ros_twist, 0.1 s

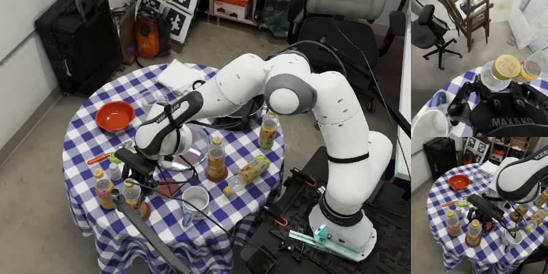R 562 373 124, -4 64 -77, 100 6 0, 59. Camera -29 715 1276, 38 -48 -79, -78 -63 0

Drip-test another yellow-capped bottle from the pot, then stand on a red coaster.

twist: {linear: {x: 0.004, y: 0.000, z: -0.007}, angular: {x: -0.02, y: -0.01, z: 0.04}}
gripper: {position: 0.025}
